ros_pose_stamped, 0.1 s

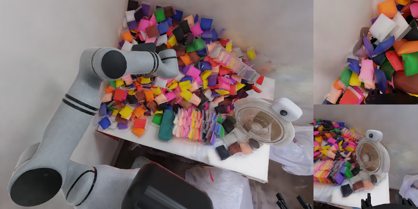R 230 -430 208, 75 28 -60, 37 -93 3, 64. L 432 320 146, 10 55 -83, 77 -57 -29, 27. Camera 130 37 796, 31 17 -94, 47 -88 -1
right_pose: {position: {x: 0.2301, y: -0.4299, z: 0.2083}, orientation: {x: -0.877, y: -0.175, z: -0.442, w: 0.072}}
right_gripper: {position: 0.0642}
left_pose: {position: {x: 0.4316, y: 0.3200, z: 0.1458}, orientation: {x: -0.870, y: -0.397, z: -0.166, w: 0.241}}
left_gripper: {position: 0.0266}

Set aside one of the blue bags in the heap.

left_pose: {position: {x: 0.4316, y: 0.3201, z: 0.1458}, orientation: {x: -0.870, y: -0.396, z: -0.166, w: 0.241}}
left_gripper: {position: 0.0238}
